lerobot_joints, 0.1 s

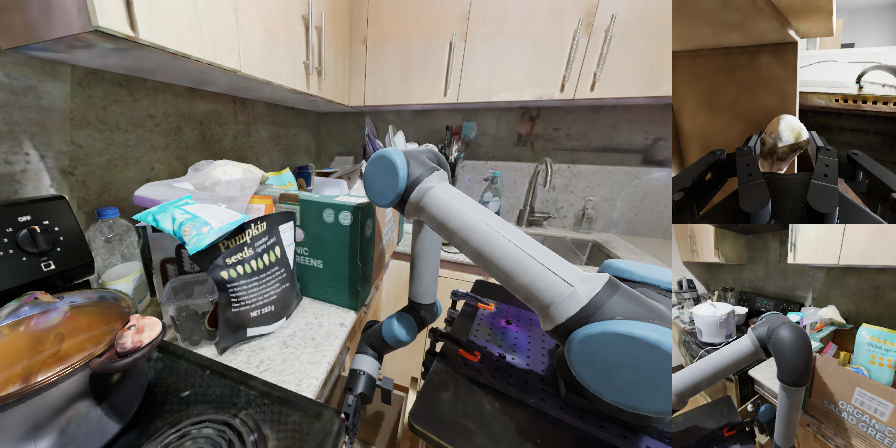R joints -197 -24 117 -132 -33 124, 411 231 253, -16 93 -34, -6 34 94, 47. Camera 220 575 885, 50 -81 -31, -85 -53 1
{"j1.pos": -197.0, "j2.pos": -24.1, "j3.pos": 117.1, "j4.pos": -131.7, "j5.pos": -32.8, "j6.pos": 124.1, "grip.pos": 56}

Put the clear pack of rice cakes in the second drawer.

{"j1.pos": -194.7, "j2.pos": -21.7, "j3.pos": 117.4, "j4.pos": -147.3, "j5.pos": -40.6, "j6.pos": 135.6, "grip.pos": 56}
